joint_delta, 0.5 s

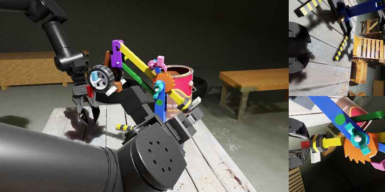R joints 107 -138 -74 -62 -29 -36 -5, 648 -106 175, 65 74 -16, 58 -35 74, 21. L joints 97 113 45 -104 51 -25 -15, 349 118 51, 23 -86 -46, -97 -25 -1, 23. Camera 424 -588 467, 16 90 -41, 99 -17 0

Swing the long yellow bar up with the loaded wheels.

R505505502483483509510499 L500500500500500500500501
